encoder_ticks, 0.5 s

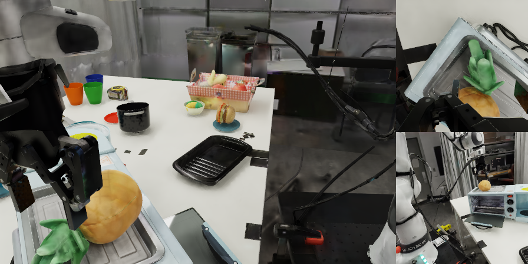R joints -27 9 48 -111 -8 116 135, 547 191 282, -2 -1 -100, 94 -33 -1, 71. Camera 374 464 520, 4 -89 -45, -100 -5 0
1745,2146,2599,787,1958,3366,3580,71

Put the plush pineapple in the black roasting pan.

1753,2169,2586,735,1932,3443,3565,71
